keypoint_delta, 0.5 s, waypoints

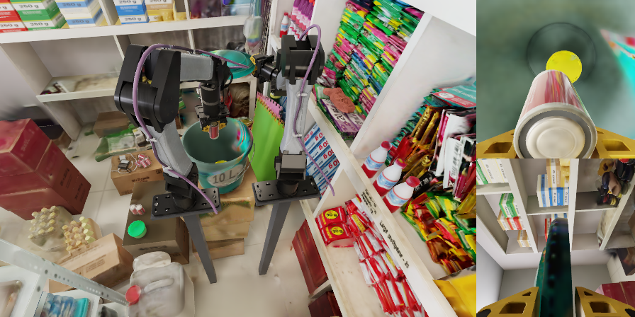R 62 452 920, -62 2 78, -4 100 -5, 21. L -89 536 608, -5 99 14, 95 0 30, 33. Camera 638, 0 76 65, 100 0 0

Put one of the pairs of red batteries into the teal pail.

R500500500499520499501479501 L522627498464498498528498517
